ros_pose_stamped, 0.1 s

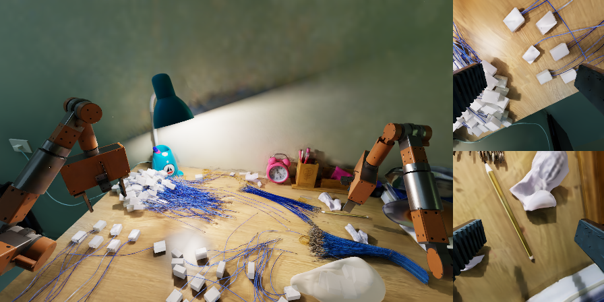R 642 -434 70, 22 2 -97, 83 -53 18, 88. L 565 364 136, 1 0 -100, -69 72 -1, 87. Base. Camera 51 3 574, 88 0 -47, 0 -100 0
right_pose: {position: {x: 0.6419, y: -0.4344, z: 0.0704}, orientation: {x: 0.868, y: 0.484, z: 0.101, w: 0.048}}
right_gripper: {position: 0.0878}
left_pose: {position: {x: 0.5653, y: 0.3639, z: 0.1361}, orientation: {x: -0.371, y: 0.928, z: -0.003, w: 0.002}}
left_gripper: {position: 0.0872}
base: {forward: 0.0000, left: 0.0000, turn_left: 0.000}

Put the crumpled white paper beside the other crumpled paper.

right_pose: {position: {x: 0.6492, y: -0.4295, z: 0.0658}, orientation: {x: 0.905, y: 0.408, z: 0.117, w: 0.035}}
right_gripper: {position: 0.0876}
left_pose: {position: {x: 0.5655, y: 0.3639, z: 0.1361}, orientation: {x: -0.372, y: 0.928, z: -0.003, w: 0.003}}
left_gripper: {position: 0.0876}
